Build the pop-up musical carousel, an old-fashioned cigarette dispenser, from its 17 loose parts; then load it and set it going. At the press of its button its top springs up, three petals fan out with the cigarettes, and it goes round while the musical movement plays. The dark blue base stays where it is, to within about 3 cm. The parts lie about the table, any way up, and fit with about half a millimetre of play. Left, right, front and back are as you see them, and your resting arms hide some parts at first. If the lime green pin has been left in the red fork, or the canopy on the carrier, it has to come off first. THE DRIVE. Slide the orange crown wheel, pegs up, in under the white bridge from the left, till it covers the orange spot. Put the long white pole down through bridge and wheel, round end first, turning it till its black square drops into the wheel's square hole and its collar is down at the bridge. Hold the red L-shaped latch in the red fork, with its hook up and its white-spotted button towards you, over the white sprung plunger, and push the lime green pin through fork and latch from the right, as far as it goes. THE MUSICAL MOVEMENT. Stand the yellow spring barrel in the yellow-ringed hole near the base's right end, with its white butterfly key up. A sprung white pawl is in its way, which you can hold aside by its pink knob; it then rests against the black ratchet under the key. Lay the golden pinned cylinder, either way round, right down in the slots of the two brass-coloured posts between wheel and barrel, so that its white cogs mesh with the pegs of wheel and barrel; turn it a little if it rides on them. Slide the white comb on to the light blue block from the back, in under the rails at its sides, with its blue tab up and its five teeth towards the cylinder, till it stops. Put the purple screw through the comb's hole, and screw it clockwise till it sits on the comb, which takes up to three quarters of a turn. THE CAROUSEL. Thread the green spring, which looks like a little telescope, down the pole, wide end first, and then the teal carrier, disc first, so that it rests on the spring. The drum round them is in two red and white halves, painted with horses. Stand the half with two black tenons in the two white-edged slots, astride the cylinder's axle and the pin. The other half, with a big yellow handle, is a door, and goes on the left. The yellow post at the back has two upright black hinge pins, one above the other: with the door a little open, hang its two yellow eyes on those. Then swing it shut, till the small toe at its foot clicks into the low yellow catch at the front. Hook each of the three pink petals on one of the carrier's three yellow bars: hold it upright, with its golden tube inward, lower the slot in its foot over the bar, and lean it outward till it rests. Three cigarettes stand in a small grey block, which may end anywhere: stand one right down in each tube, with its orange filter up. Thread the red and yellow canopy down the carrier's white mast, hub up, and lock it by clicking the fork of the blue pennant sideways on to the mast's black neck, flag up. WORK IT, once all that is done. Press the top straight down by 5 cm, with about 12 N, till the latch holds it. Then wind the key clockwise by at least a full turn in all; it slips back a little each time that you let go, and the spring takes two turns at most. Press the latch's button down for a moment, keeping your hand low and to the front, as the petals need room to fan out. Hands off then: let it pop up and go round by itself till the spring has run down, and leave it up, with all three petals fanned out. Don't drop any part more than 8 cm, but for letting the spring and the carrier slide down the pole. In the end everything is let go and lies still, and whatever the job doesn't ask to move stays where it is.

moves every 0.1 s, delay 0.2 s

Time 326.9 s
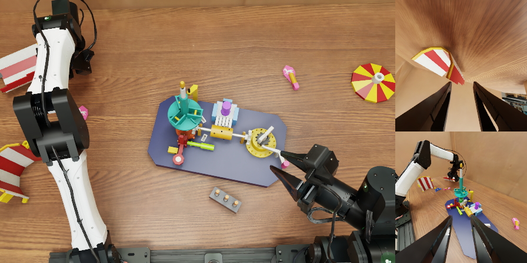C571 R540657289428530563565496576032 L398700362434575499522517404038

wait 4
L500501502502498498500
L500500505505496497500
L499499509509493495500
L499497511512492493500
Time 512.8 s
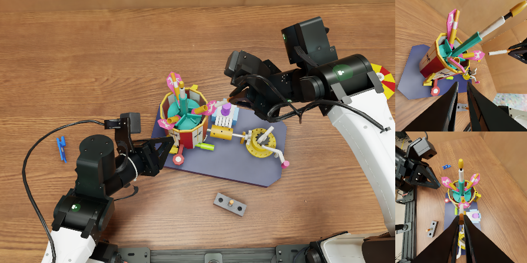C571 R519653321433571519525497597008 L487672304566543562568431475016

R494511500
R494512499
R494510499
R494509499
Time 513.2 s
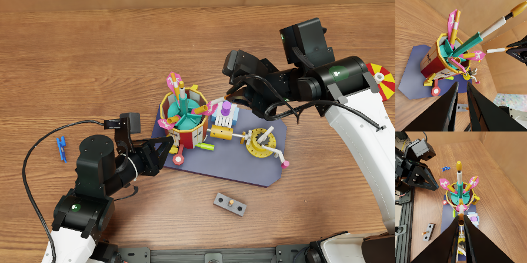C571 R519655322432570520524496597008 L487673304565543562569432475016

R494506498
R494504498
R494503497
R495502498
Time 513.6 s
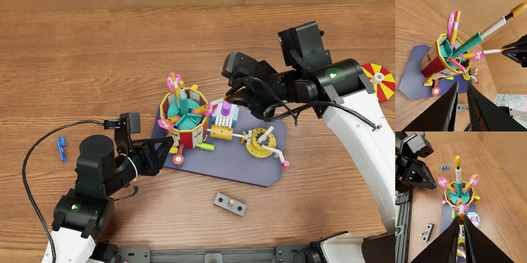C571 R518657322432570520524496597008 L487673304565543562569432475016

R495503497
R495502497
R495502498
R497501499
R498501500
hold
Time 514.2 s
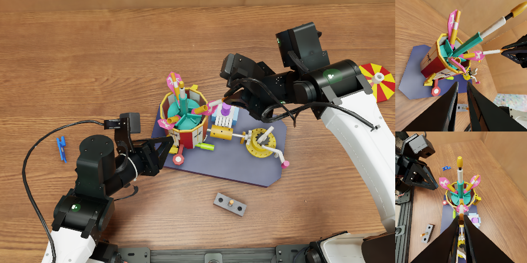C571 R517657321431570519523497597008 L487673304565543562569432475016

hold
hold
hold
hold
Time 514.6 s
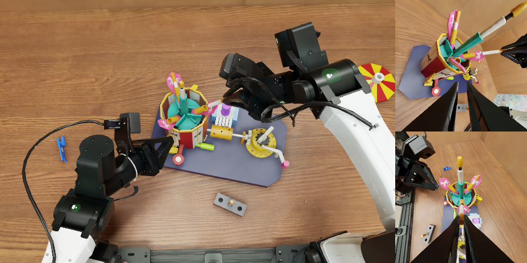C571 R517657321431570518524499597008 L487673304565543562569432475016

R500504503500497499492
R500507504500495500492
R501507505501494500492
R502502506503494500492
R500499504503495500492
R498498505504497501492
